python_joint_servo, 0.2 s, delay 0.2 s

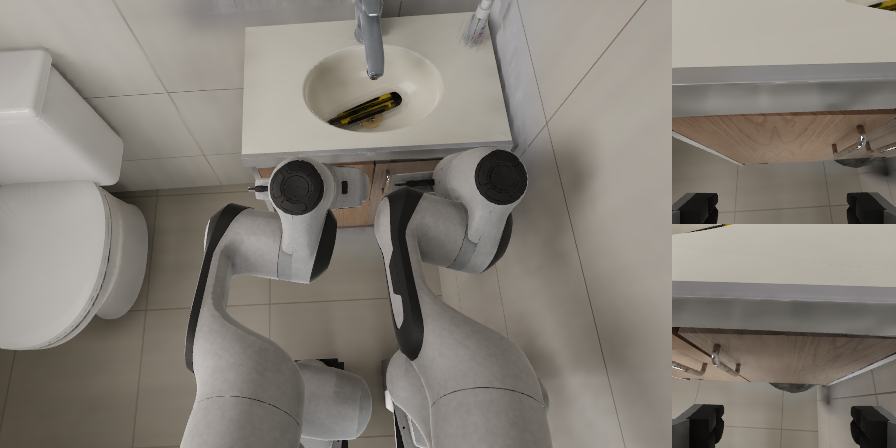R joints -15 -47 15 -165 22 142 26, 371 -145 445, 41 3 -91, 4 -100 -2, 69. L joints -11 -45 3 -166 6 145 36, 371 93 443, 41 -4 -91, -5 -100 2, 67. Camera 29 56 1199, 33 0 -94, -5 -100 -2
right.servo_j([-0.264, -0.813, 0.263, -2.879, 0.392, 2.479, 0.452])
right.gripper.move(0.069)
left.servo_j([-0.183, -0.778, 0.056, -2.889, 0.100, 2.528, 0.624])
left.gripper.move(0.067)

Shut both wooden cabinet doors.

finish()
